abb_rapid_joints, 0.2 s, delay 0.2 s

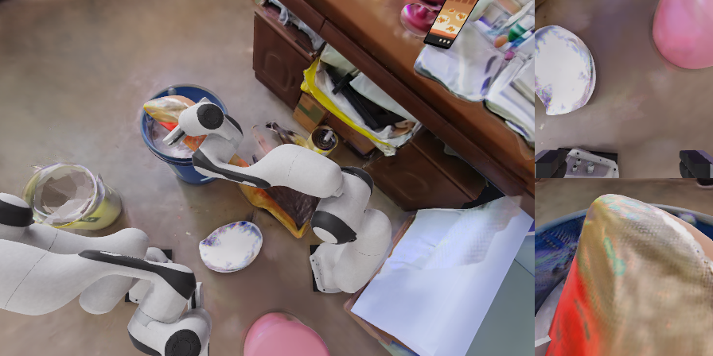R joints 41 27 13 -88 -11 147 53, 479 222 344, 34 42 -84, 78 -63 0, 61. L joints -115 -48 -5 -161 -4 113 13, -147 144 305, 0 0 -100, -100 -10 0, 78. Camera 33 42 1200, 28 -13 -95, -3 -99 12
T_ROB_R: MoveAbsJ [41.4,27.2,13.2,-88.4,-11.4,147.2,53.2], vmax, fine, tool0;
T_ROB_R: g_MoveTo 60.9;
T_ROB_L: MoveAbsJ [-114.9,-48.0,-4.8,-161.1,-3.7,113.2,12.7], vmax, fine, tool0;
T_ROB_L: g_MoveTo 77.5;

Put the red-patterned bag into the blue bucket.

T_ROB_R: MoveAbsJ [42.3,33.1,13.1,-82.5,-11.4,138.2,52.7], vmax, fine, tool0;
T_ROB_R: g_MoveTo 56.0;
T_ROB_L: g_MoveTo 78.0;
